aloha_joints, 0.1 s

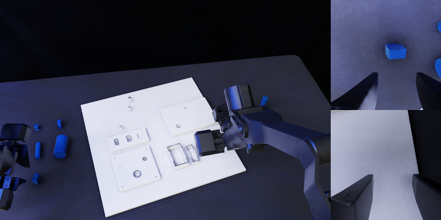R joints 3 86 44 -20 0 0, 335 -230 48, 47 3 -88, 6 -100 -1, 32. L joints 12 86 58 -50 11 -66, 295 281 84, 24 -14 -96, 94 -20 26, 32. Camera -109 -10 734, 65 -8 -76, -14 -99 -1
[0.210, 1.506, 1.013, -0.873, 0.189, -1.156, 0.37, 0.056, 1.504, 0.772, -0.353, -0.005, 0.001, 0.38]

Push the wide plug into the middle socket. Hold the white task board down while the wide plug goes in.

[0.172, 1.629, 1.156, -1.002, 0.140, -1.565, 0.38, 0.056, 1.504, 0.772, -0.353, -0.005, 0.001, 0.38]
